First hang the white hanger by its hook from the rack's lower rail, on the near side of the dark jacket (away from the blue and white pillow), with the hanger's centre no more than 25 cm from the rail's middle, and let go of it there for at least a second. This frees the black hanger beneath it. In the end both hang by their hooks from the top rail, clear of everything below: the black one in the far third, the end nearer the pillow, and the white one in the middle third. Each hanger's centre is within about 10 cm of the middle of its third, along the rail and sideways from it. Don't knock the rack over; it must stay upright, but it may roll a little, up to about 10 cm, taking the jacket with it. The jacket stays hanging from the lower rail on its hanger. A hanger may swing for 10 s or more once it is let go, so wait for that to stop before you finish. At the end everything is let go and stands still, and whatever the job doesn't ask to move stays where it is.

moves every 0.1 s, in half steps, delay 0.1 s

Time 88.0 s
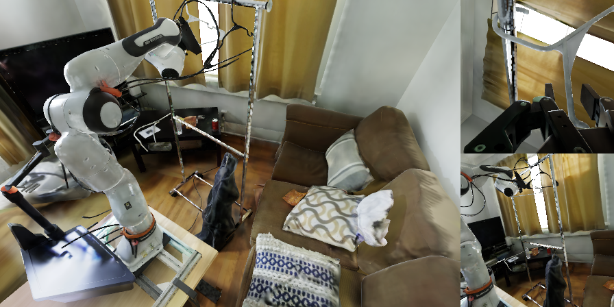C543 R443566544501470595533590528032e399586379

R497504423
R473510414497498501540
R450514410497496501540
R432516410497496501540
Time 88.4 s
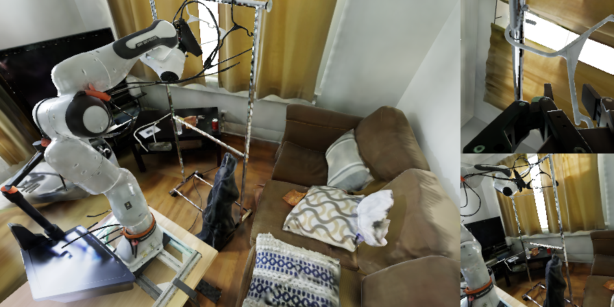C543 R444565536502469595534590528039e393586373

R427518412497496501540
R444516431497496501533
R453514437499496502524
R462512446498496504516
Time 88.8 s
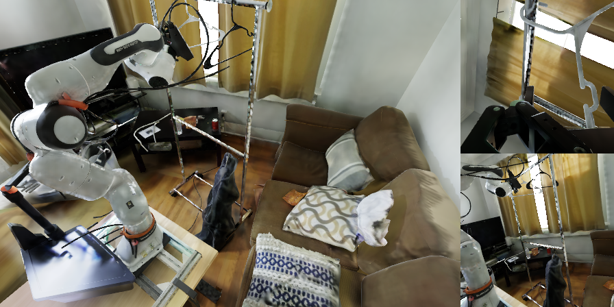C543 R435566525501470595535590527074e383588364

R464512454500496504507
R468510460
R472508466
R475506473
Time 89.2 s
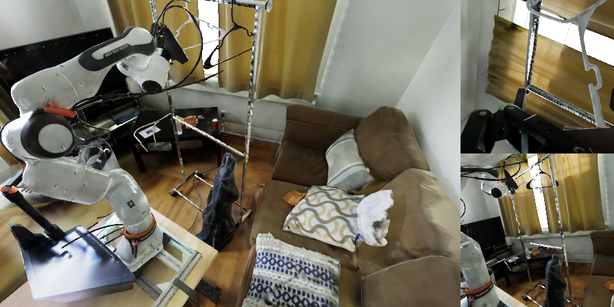C543 R431567519501471596535590527085e378591358

R478506476
R479504479
R481504480
R483502481
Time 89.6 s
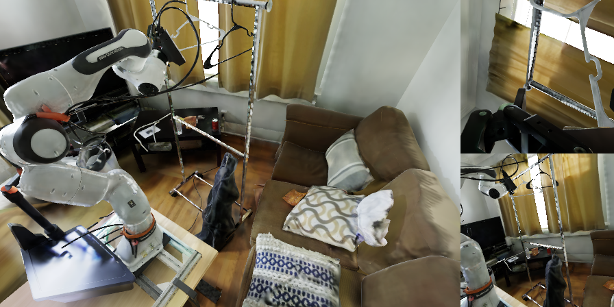C543 R428568516501470596535590527085e376592355

R485502481e485510481
R487502485e488508488
R491502491
R494502495
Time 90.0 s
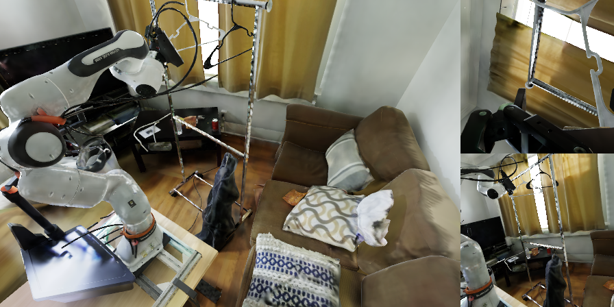C543 R427568514501470595535590528085e374593353

R495502497
R496502500
R496500500
R496500500
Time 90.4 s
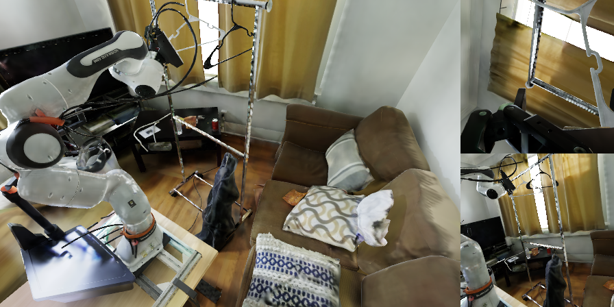C543 R426568513501470595534590528085e373594352

R496500500
R496500500
R495500502
R495500502
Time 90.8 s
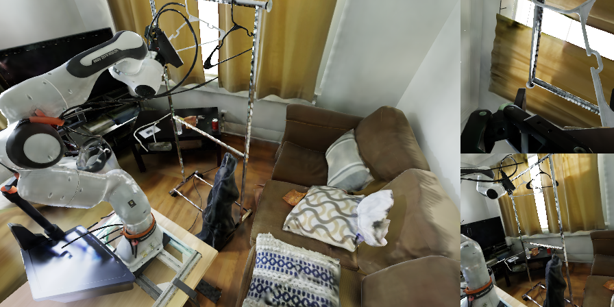C543 R426568513501470595533590528085e373594352

R497502501
hold
hold
hold
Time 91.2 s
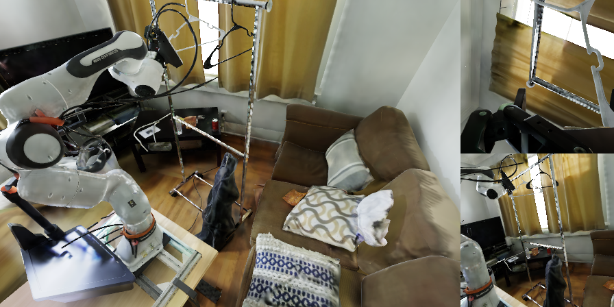C543 R426568513500470595532590528085e373594352

hold
hold
hold
hold
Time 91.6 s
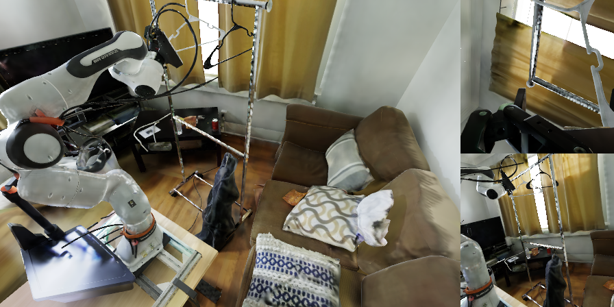C543 R426568513500470595532590528085e373594352

hold
hold
hold
hold
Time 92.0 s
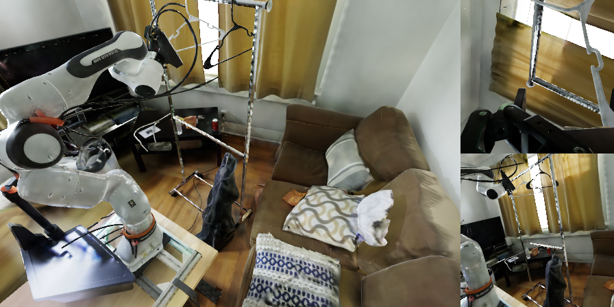C543 R426568513500470595532590528085e373594352

hold
hold
hold
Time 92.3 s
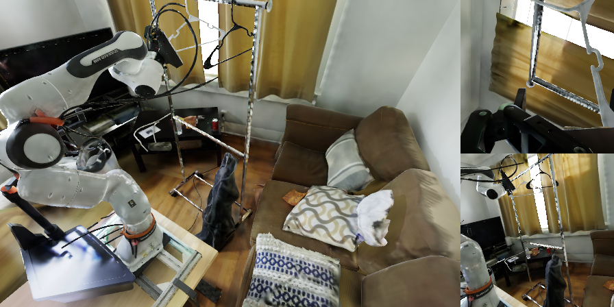C543 R426568513500470595532590528085e373594352

hold
hold
hold
hold
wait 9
done
